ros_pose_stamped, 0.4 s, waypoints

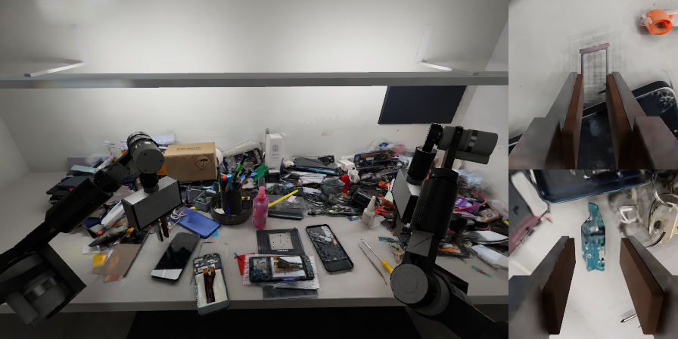R 649 -419 51, 0 0 -100, -96 29 0, 24. L 647 263 33, -1 1 -100, 82 -58 -1, 12. Base. Camera 127 1 557, 86 -1 -50, -1 -100 0
right_pose: {position: {x: 0.6491, y: -0.4189, z: 0.0508}, orientation: {x: 0.596, y: -0.803, z: 0.000, w: 0.002}}
right_gripper: {position: 0.0243}
left_pose: {position: {x: 0.6469, y: 0.2635, z: 0.0333}, orientation: {x: -0.888, y: -0.459, z: 0.001, w: 0.004}}
left_gripper: {position: 0.0121}
base: {forward: 0.0000, left: 0.0000, turn_left: 0.000}

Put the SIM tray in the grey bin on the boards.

right_pose: {position: {x: 0.6491, y: -0.4191, z: 0.0508}, orientation: {x: 0.595, y: -0.804, z: 0.000, w: 0.001}}
right_gripper: {position: 0.0236}
left_pose: {position: {x: 0.6894, y: 0.2228, z: 0.0514}, orientation: {x: -0.954, y: -0.280, z: -0.062, w: -0.084}}
left_gripper: {position: 0.0000}
